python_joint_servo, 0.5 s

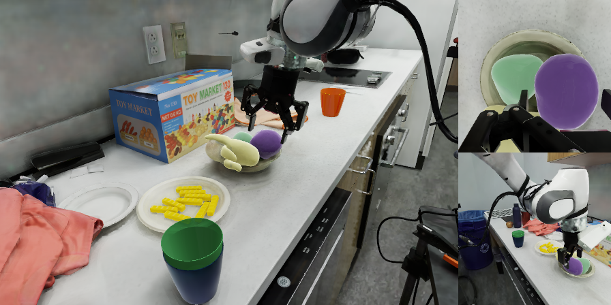R joints -10 7 -7 -130 5 149 -103, 558 -160 75, 20 -3 -98, -97 13 -20, 79. Camera 377 459 361, 37 -81 -45, -92 -39 -4
arm.servo_j([-0.167, 0.118, -0.118, -2.274, 0.085, 2.596, -1.791])
arm.gripper.move(0.079)

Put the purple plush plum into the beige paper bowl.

arm.servo_j([-0.172, -0.007, -0.118, -2.196, 0.048, 2.399, -1.762])
arm.gripper.move(0.088)
